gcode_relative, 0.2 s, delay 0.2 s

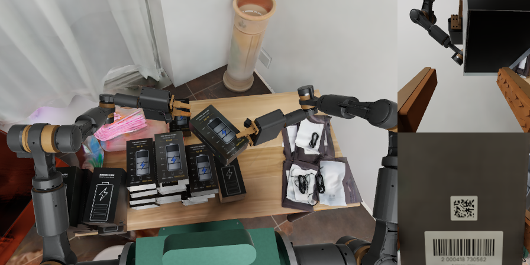R 379 -136 360, -33 94 1, -1 0 -100, 62. L 485 27 392, -23 -97 -3, -1 3 -100, 42. Camera 24 15 1162, 44 -2 -90, -7 -100 -1

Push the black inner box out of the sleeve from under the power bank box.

T1 G91 G1 X-1.7 Y-0.3 Z1.4 A0.0 B-0.3 C0.4 S58.1
T2 G91 G1 X-0.7 Y-1.1 Z1.4 A-0.5 B-0.1 C-0.5 S42.1
